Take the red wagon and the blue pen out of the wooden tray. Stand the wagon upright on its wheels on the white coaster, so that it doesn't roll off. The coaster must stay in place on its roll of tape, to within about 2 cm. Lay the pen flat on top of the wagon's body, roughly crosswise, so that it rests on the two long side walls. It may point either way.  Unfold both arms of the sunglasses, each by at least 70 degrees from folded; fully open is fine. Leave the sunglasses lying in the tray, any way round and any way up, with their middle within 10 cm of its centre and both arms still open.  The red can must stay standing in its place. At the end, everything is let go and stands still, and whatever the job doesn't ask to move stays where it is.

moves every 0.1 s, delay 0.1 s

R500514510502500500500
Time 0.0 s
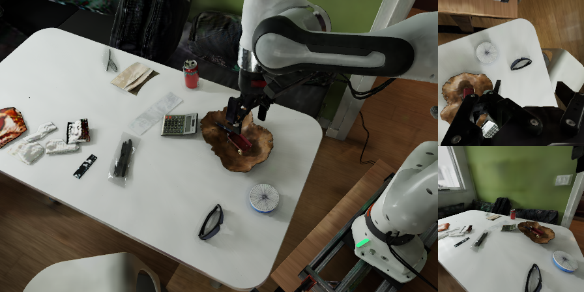C557 R518681379494595470426475437089e623604335

R500527519503500499500
R500549535505501499500
R501566548507500498500
R502576556508500498500
R503580559509500497500
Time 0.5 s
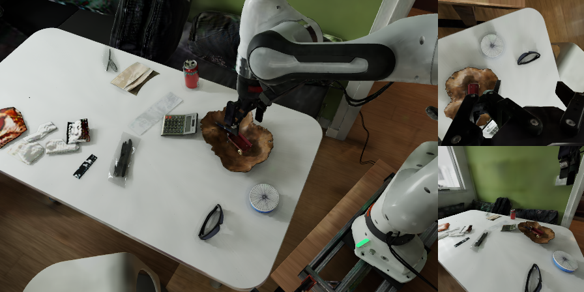C557 R517694388494596474425479437089e619604338

R503579559509500497500
R502578558509500497500
R501577558509500498500
R501577558509499498500
R500577558509499498500
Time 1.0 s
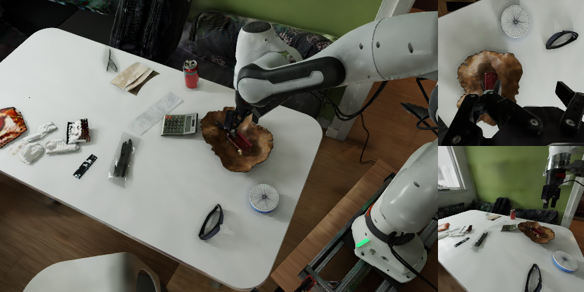C557 R518723409496599485424488437089e605606350

R500578558509499497500
R499573555508500497500
R497568553507500497500
R495554546506500498500
R494542539505500498500
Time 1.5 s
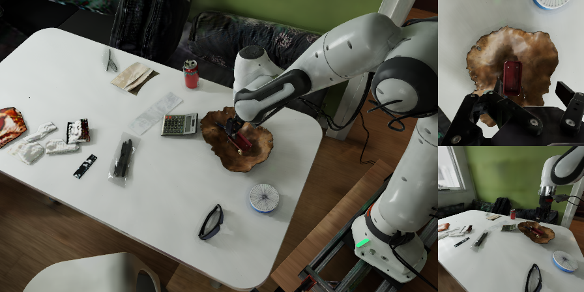C557 R519751427499600495423496436089e591613366

R494524527504500499500
R495511517
R496502511
R498498508
R499497507
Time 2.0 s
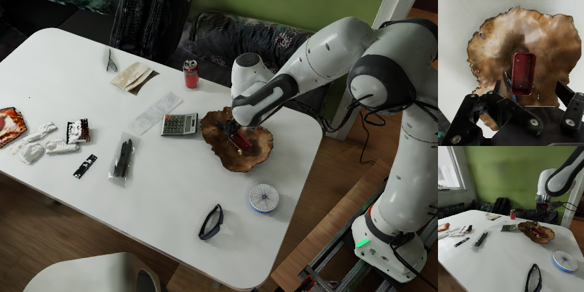C557 R518760433499600498424498435089e584618373

R499498506
R500499505
R500500503
hold
hold
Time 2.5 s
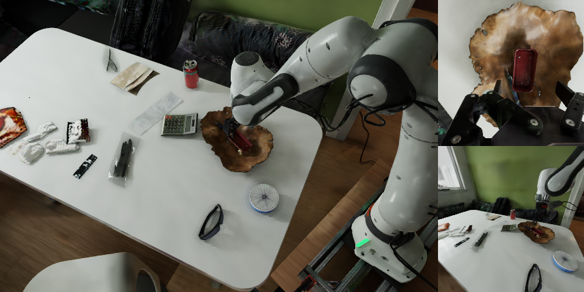C557 R518759435500600500424500436089e584618373

hold
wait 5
R500510500499501500491
R499521499499501500491
R498533499499502500485
R496542500500502500492
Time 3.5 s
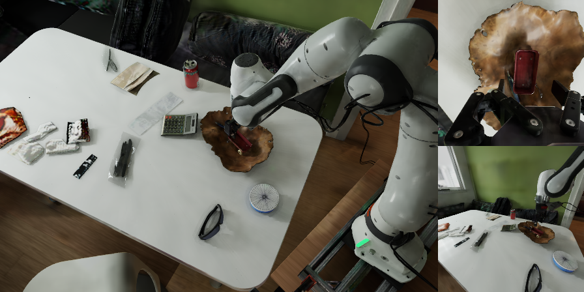C557 R519762435500600499423500436078e583620374

R495541501500501501494
R495537501
R495527501
R495519501
R495510501
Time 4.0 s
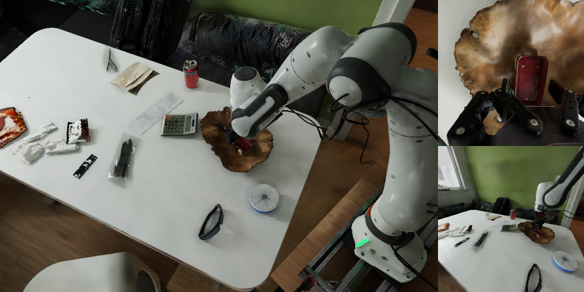C557 R519776435501600499422500437071e578626380

R495504500
R496501500
R496500499
R497500499501500501494
R497501499501500501494
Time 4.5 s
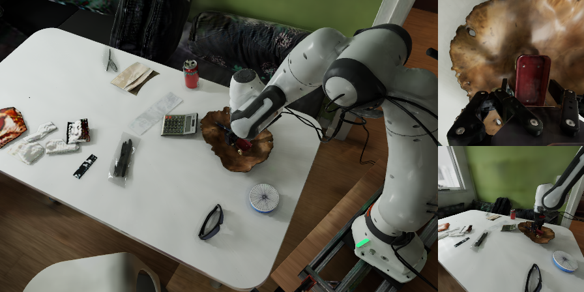C557 R518777435501600499422500437070e577628381

R497501498500500501491
R499501498
R500500498500500500460
R500499499500500500460
R500499499500501500460
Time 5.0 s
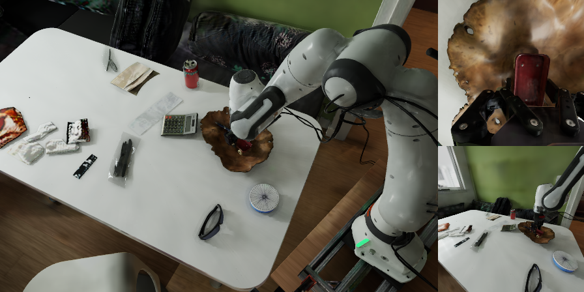C557 R517778435500600499423499437055e576628381

R500499499500501500460
R500499499500501500460
R500499499500500500460
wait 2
R501485499
R501471499
R504449490500499500490
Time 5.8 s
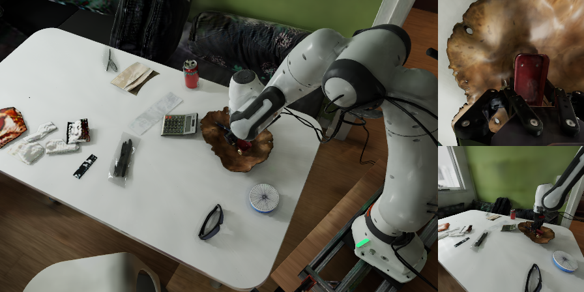C557 R517777435500600500422500437050e577627380

R510430480499497499490
R523436454498492499490
R534448431498486499490
R544467413498482498490
R549480405499479498490
